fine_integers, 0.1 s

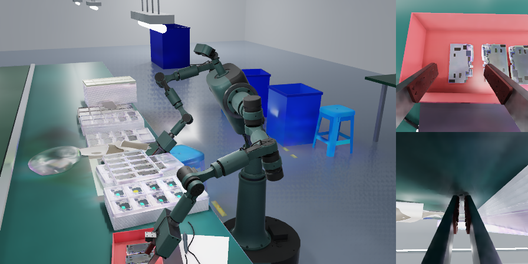R 588 -132 16, 68 15 -71, -21 98 1, 6. L 640 820 77, 54 1 -84, 3 -100 0, 60. Base. Head 11 62. Camera 637 1837 871, -14 -93 -34, -99 15 0
58830,-13230,1624,-2512,23540,1104,590,63988,82047,7745,-30086,-493,-8874,6026,0,0,0,1932,10818

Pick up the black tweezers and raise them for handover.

58810,-13265,1590,-2513,23539,1103,1992,63989,82046,7740,-30100,-514,-8855,6018,0,0,2,1932,10821
